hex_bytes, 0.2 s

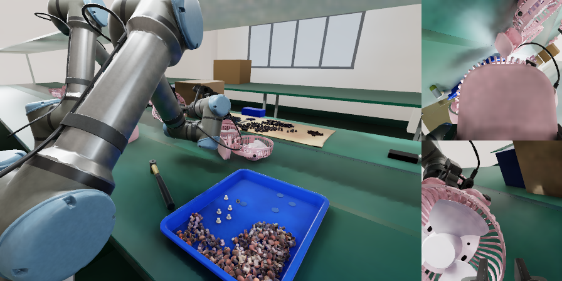R -113 209 980, -47 24 85, 86 33 38, 28. L -270 177 1091, 62 24 -75, 70 -60 39, 80. Camera 365, 0 34 94, 100 0 0

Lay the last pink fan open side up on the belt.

8038068E7800800800AEC8008008008008008008A5
